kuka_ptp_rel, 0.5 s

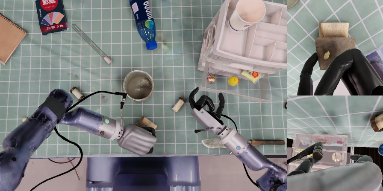R joints 29 -94 -3 -55 -109 71 -83, 443 -228 86, 86 -25 -45, 24 97 -8, 66, tips -1 85 132, -11 139 147, -13 78 80, -33 85 79, -50 86 72. L joints -85 -98 18 -43 137 71 -9, 289 -2 48, -5 4 -100, -57 -82 -1, 73, tips 19 82 134, 34 142 146, 29 86 80, 43 86 70, 61 88 61. Camera 347 -27 801, 11 2 -99, 3 -100 -2

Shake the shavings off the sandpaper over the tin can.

R: PTP_REL {A1 -0.04, A2 0.00, A3 0.06, A4 0.31, A5 -0.20, A6 0.08, A7 0.36}
R: GRIP(20.2)
L: PTP_REL {A1 0.07, A2 0.10, A3 -0.04, A4 0.15, A5 -0.05, A6 0.02, A7 -0.09}
L: GRIP(63.4)
